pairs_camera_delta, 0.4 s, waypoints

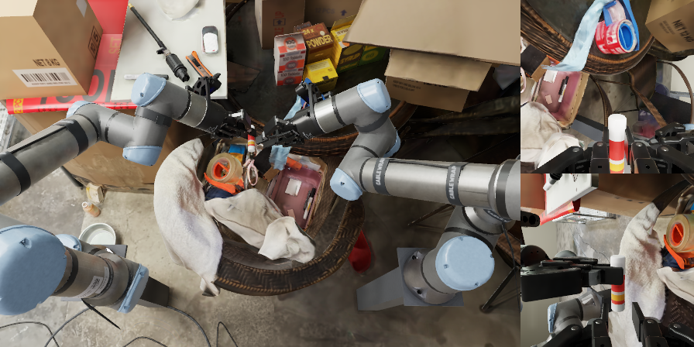R 9 -84 988, -81 29 51, 58 29 76, 29. L -28 -107 1018, 71 24 66, 70 -30 -65, 19. Camera 1137, -1 -40 -92

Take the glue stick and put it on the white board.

R: position x=+3 y=-1 z=-1 rotation rx=-0.1 ry=+0.2 rz=+0.0 grip=-1 | L: position x=-15 y=-19 z=+5 rotation rx=+0.7 ry=-3.9 rz=+0.0 grip=-19
